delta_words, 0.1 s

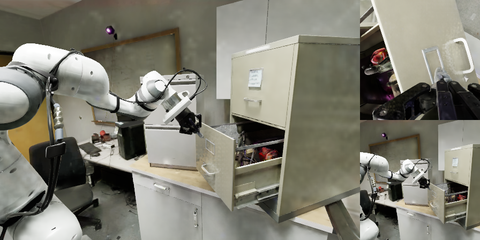R 83 241 686, 62 78 -7, -78 63 7, 0. Camera 639, -1 24 97, 100 5 0

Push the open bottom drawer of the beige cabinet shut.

R right 21 away 6 ccw 1 tipright 3 open 1
